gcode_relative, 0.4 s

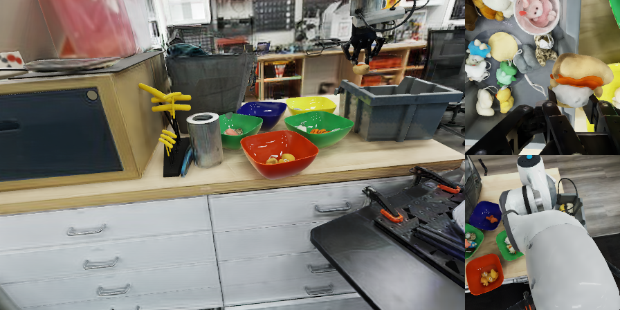R 540 -212 238, -2 -12 -99, 50 86 -12, 32. Camera -98 578 398, 82 -33 -47, -41 -91 -7

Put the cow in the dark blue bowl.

G91 G1 X35.2 Y46.7 Z-7.6 A0.5 B-1.6 C3.4 S0.1
